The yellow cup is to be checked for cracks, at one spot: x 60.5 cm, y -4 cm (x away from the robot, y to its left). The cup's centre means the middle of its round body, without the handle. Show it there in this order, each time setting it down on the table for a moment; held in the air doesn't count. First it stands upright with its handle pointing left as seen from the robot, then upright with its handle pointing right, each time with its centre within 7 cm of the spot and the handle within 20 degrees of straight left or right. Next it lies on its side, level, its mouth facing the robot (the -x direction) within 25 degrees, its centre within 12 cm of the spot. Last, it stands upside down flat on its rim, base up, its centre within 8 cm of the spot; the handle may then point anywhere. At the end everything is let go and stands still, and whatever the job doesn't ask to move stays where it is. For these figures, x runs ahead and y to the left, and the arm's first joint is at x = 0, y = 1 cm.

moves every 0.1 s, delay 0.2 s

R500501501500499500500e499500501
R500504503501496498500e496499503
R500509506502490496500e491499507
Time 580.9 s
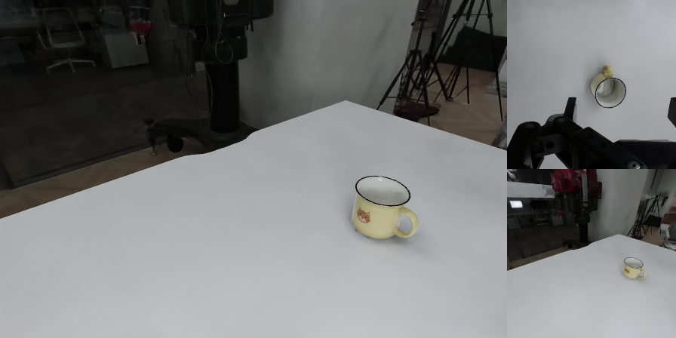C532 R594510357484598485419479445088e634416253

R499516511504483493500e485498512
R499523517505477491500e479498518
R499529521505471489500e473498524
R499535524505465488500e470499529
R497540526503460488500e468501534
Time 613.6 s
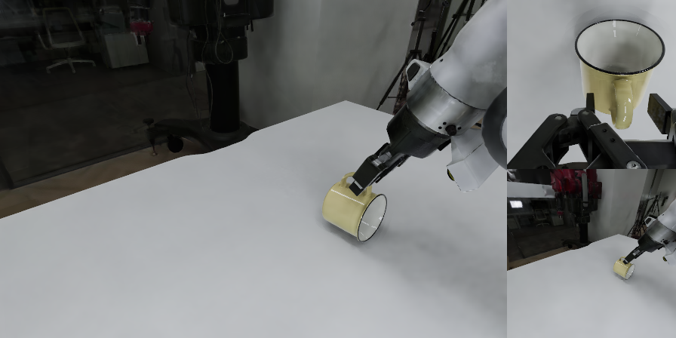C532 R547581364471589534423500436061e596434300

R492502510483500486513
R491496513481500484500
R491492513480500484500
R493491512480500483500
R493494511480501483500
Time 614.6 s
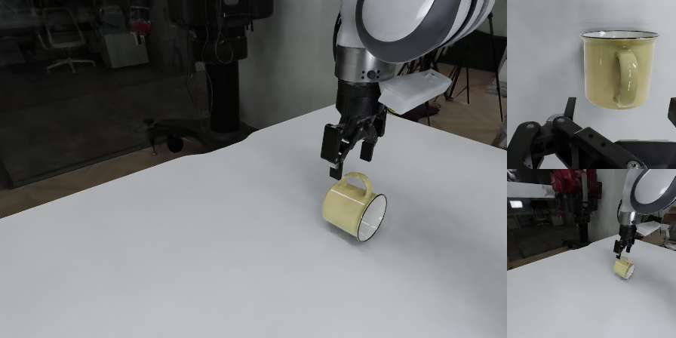C532 R543578370504600496423501436088e596437303

R487520509479501484500
R488519508482501485500
R490517507484501487500
R492515506486501488500
R494513506487501488500
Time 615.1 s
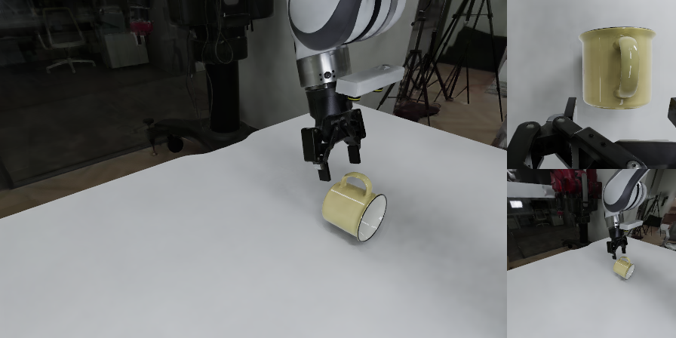C532 R540583373522594473424499436088e588452314

R494511506487501488500
R495509506489500490500
R495507505493500492500
R496505503496500494500
R498502501498500496500
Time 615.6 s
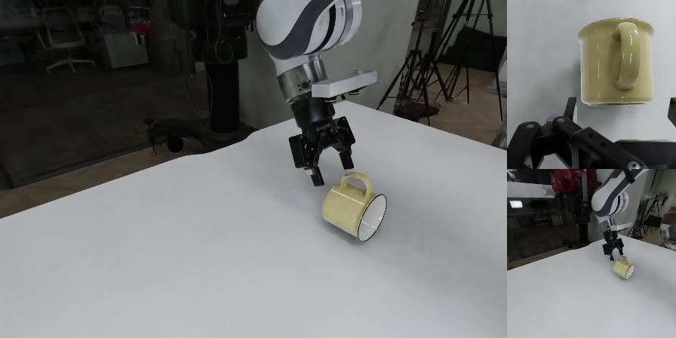C532 R539586374532586460423498436088e583467320

R500499500499500496500
R502498499499500496500
R501498499499501497500
hold
hold
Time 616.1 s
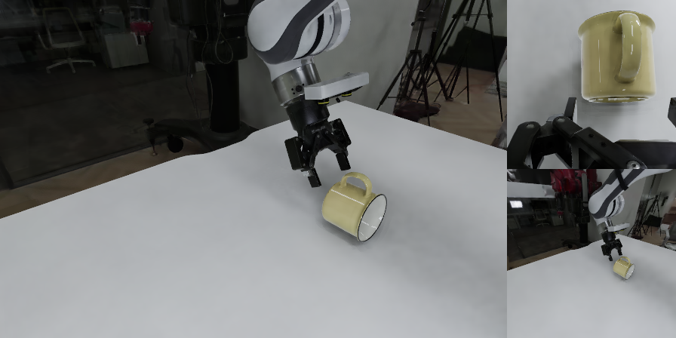C532 R538587375535583457423499436088e580473322

hold
hold
hold
hold
hold
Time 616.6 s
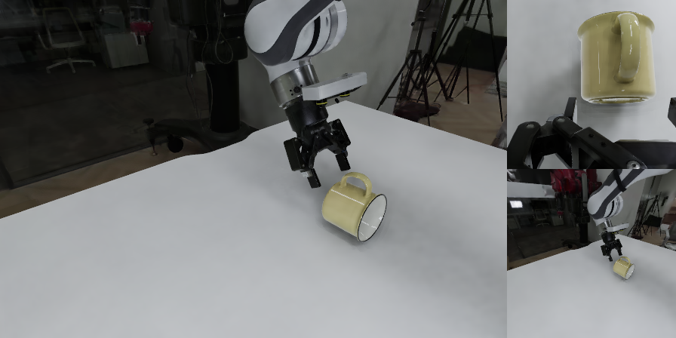C532 R538587375536583457423500436088e579475321

hold
R503504494500500500500
R506509490500499500500
R509513485
R511517483501498500500
R511519483
R512519484502498501500
R512516487503498501500
R512513489503499501500
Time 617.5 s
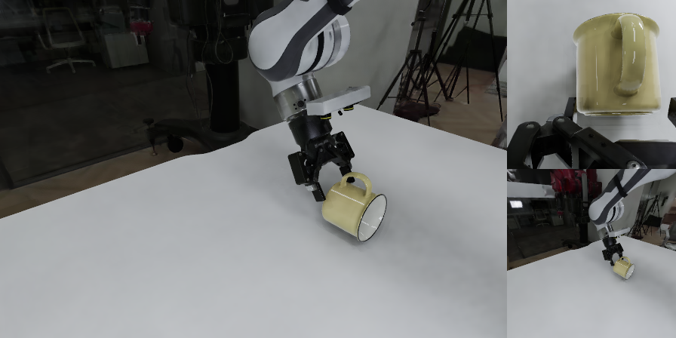C532 R540593370537582455424499435088e579474321

R511508491503499501500
R510505493
R508501496
R506498498
R505497499
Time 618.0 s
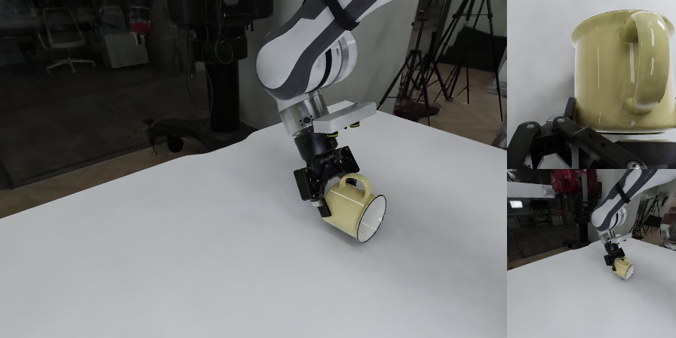C532 R542599367536582455424499435088e580474321

R505497499
R505498499503499500460
R505498499503499500460
R505498498502499500460
R505499498501499499460
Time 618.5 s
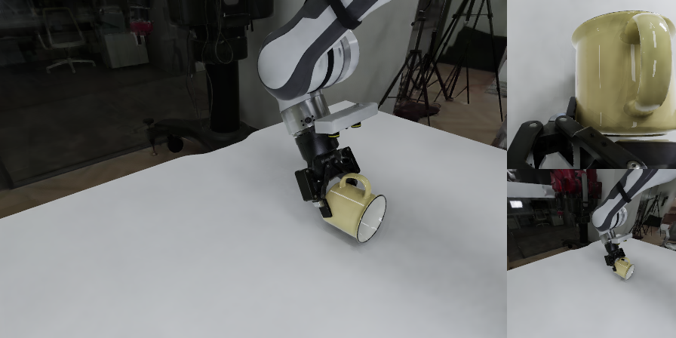C532 R543599367536582456424499435086e580472321

R504489497500499499460
R502479498
R499468498499495507490
R497460498499490513490
R496461497498486519490
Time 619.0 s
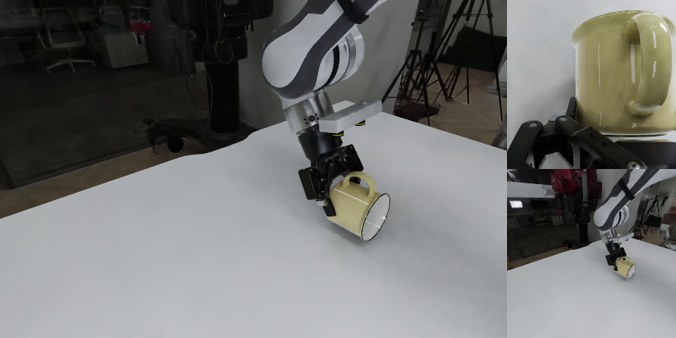C532 R544597367536583458425500434086e582468320

R497465496497483521490
R497476495497482523490
R495486494496482523490
R493493494496482524490
R491495495496482524490
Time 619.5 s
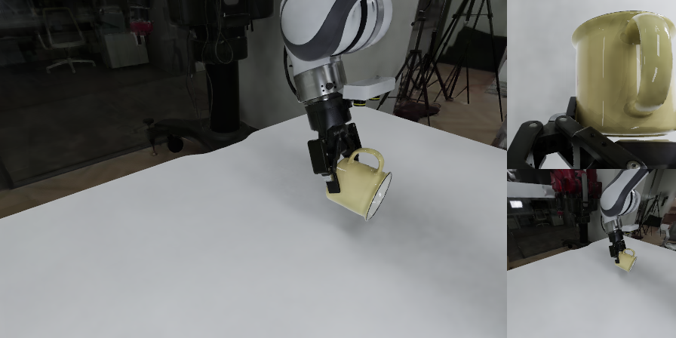C532 R542586368524590464438486423086e589456318

R489495496496482525490
R488494498496482525490
R488492499496482525490
R487492501497483525490
R487492501497483525490
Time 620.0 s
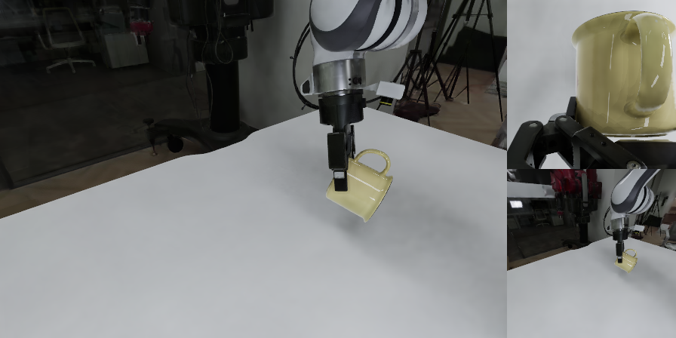C532 R541585367507593465463470412086e598450318

R486492502497483526490
R486491503497482526490
R486492504497482526490
R485493505498483526490
R483495506498483527490
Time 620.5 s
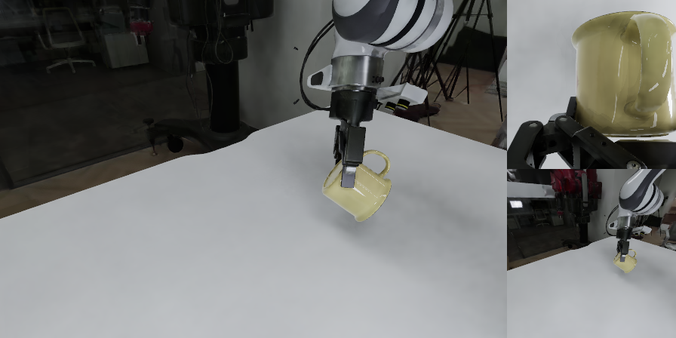C532 R539584367490592461492461408086e606449320

R482496507497483527490
R482497508497483528490
R481497509497483528490
R481496510496484528490
R481494511496484528490
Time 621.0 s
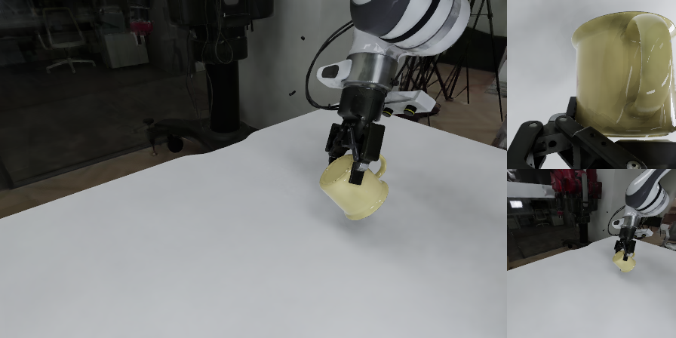C532 R538582366475586456522461411086e615451323

R481492511495483529490
R482491512495483529490
R483491513494483529490
R484495513494483530490
R484498513494483530490
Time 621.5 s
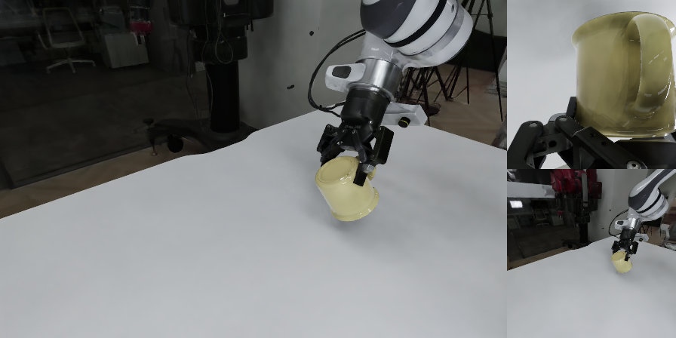C532 R536582366463577448550469419086e623459328

R485504513495484530490
R486508513495485529490
R488507513495488523490
R490507513496491520490
R492506512497492517490
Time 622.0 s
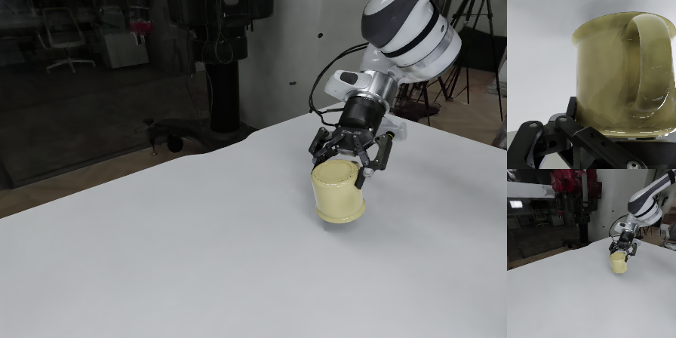C532 R534584366456564437572483433086e627471333

R494505511497493515490
R495505510497493514490
R495506510497493514490
R495506510497494513490
R495505509497495511490
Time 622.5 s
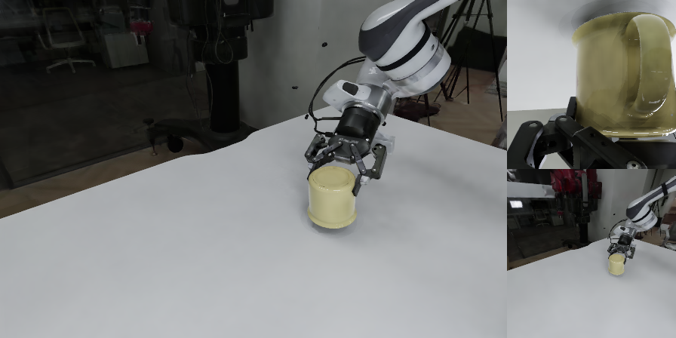C532 R533587367454557432580493440086e627481336

R495503508498497508490
R496500508498498507490
R496498507498498506490
R497497507498498506490
R497498506498498506490
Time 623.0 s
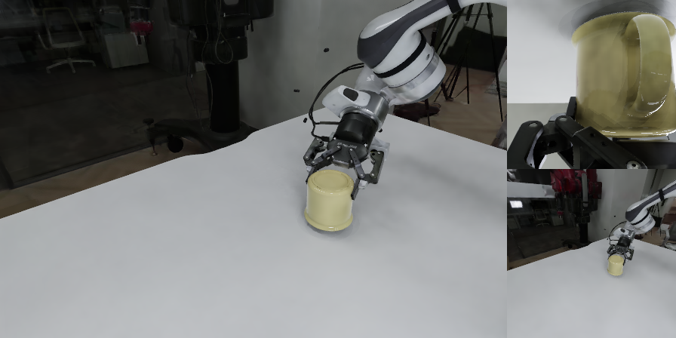C532 R533589368453554430582496442086e627486337

R497499507498499505490
R498499509499500503490
R499498510
R500496509
R500496506
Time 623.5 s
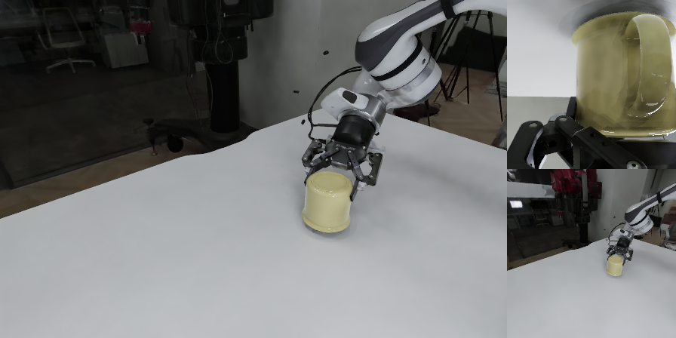C532 R532589368453550427583499445086e626489337

R500497502
R499498499
R499499498
R500499498
hold
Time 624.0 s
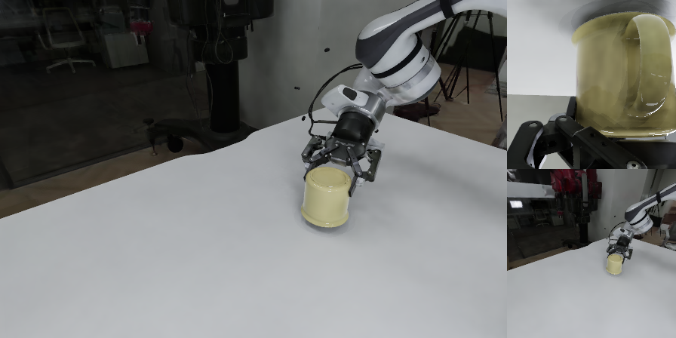C532 R532589370452550428583500444086e625490338

hold
R502500499
R502500499
R502500499
R502500499
R502500499
R502505499
R502510499
R501513499
R499514500
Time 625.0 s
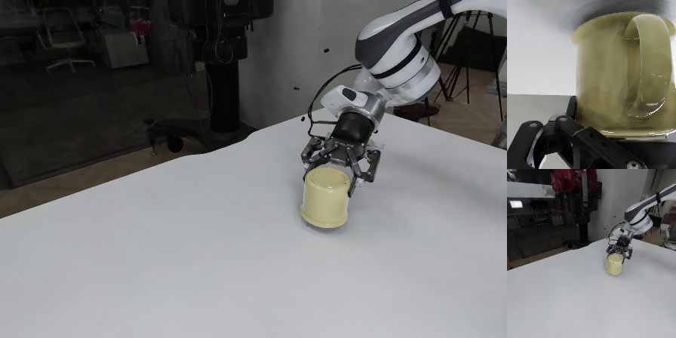C532 R532589370452550428583500444086e625490338

R497511501
R496509501
R495508502501500502514
R495507503
R495507503
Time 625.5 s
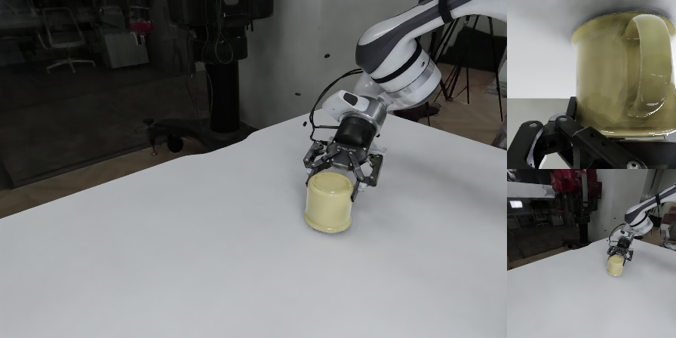C532 R533591369452550427583498444086e625491338

R495507503
R496507503
R496507504
R499504507
R502500510
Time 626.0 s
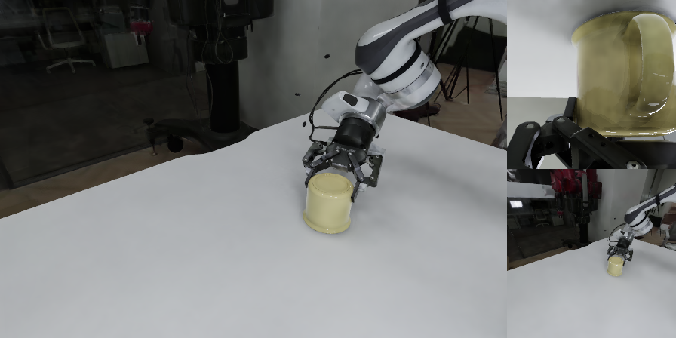C532 R533591369452549427583499444089e625491338

R509488517
R514478521
R520462527
R524450530
R525439528
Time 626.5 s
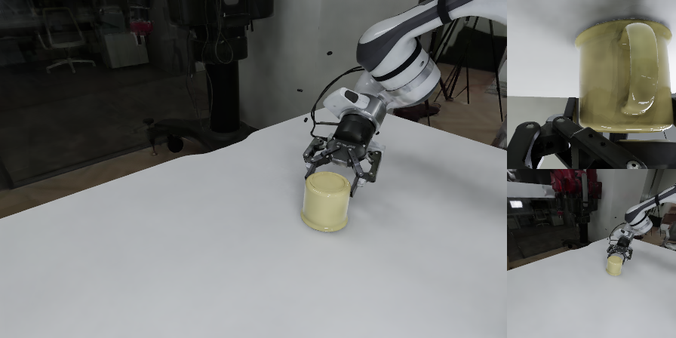C532 R534590374451550429582501443089e625492338

R525432525
R518448515499500497500
R512467505498500496500
R508485497497500496500
R505494493496500496500
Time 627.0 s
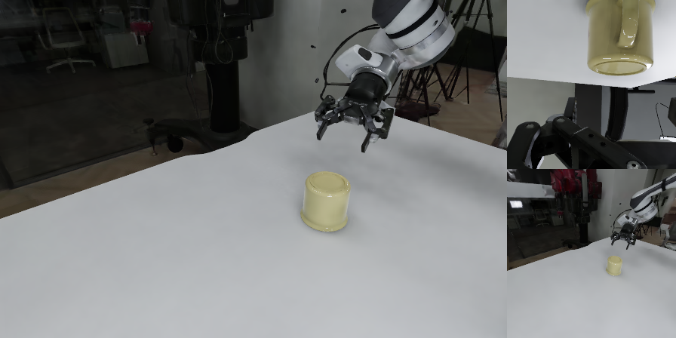C532 R540571385450550429583504444089e625488337

R505496493497500497500
R504496494497501497500
R504497495498501497500
R504497496
R504497497
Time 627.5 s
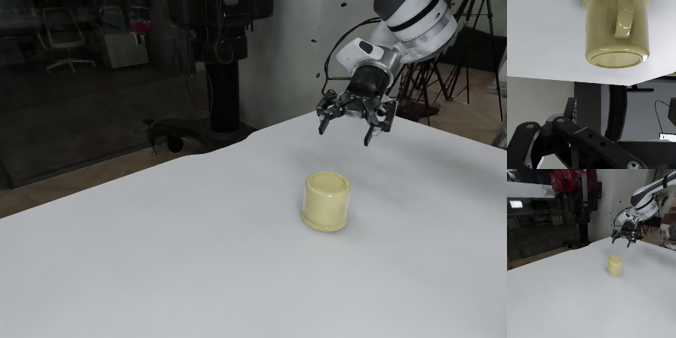C532 R541570385451550429583502444089e626487337

R504496498
R503496499
R501497499
hold
hold
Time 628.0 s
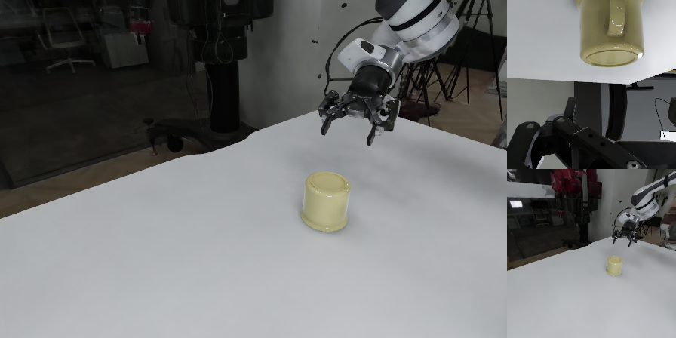C532 R542569384451550428583499444089e626486337

R498502501
R499502501
R499502502
R499502502
R499502502
R499502502
R499502502
R499502502
R499502501
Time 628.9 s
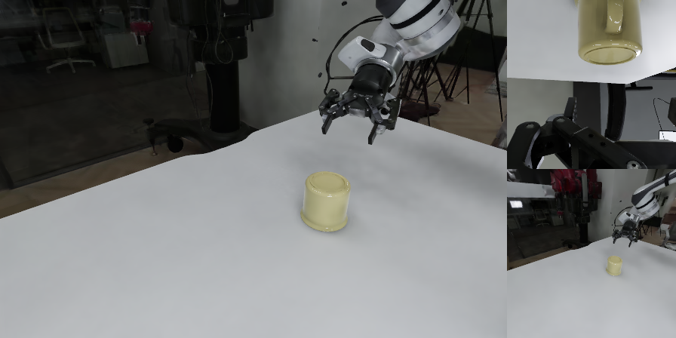C532 R542568384452550428583499444089e627485337

hold
hold
hold
hold
hold
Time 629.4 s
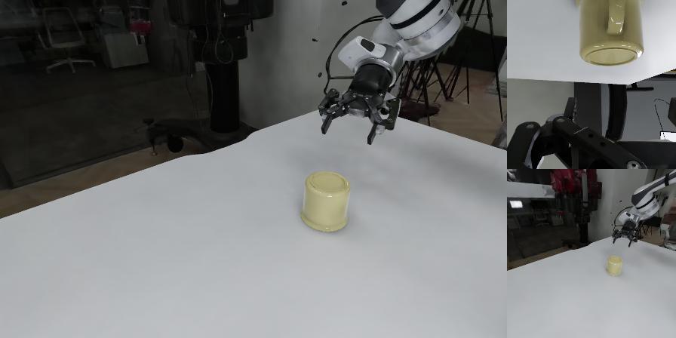C532 R542568384451551429583499444089e627485337

hold
hold
hold
hold
hold
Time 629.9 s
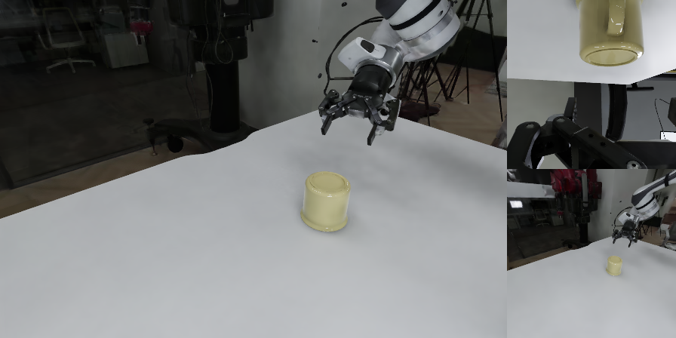C532 R542569384451550429582499443089e627485337

hold
hold
hold
hold
hold
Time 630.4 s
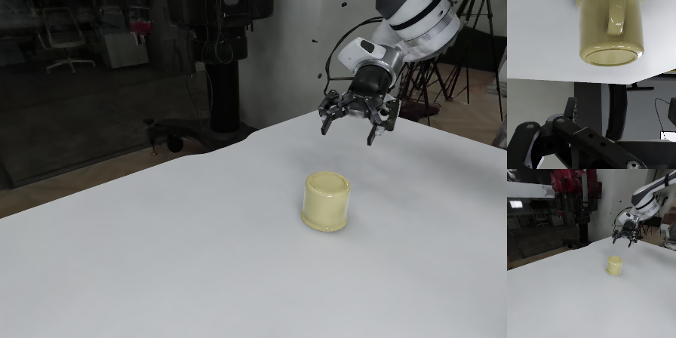C532 R542569384451550429582499443089e627485337

done
